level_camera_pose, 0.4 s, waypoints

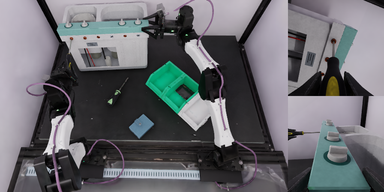R -1 643 716, -100 -3 8, 8 2 100, 57. L -332 679 522, -6 0 100, -29 -96 -2, 26. Camera 955, -1 88 47, 100 1 0
R500661429400497508508502600057 L417670381494500600471404498026

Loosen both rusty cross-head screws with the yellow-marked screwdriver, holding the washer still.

R500661429400497509509502600051 L418669376493500600495400499016
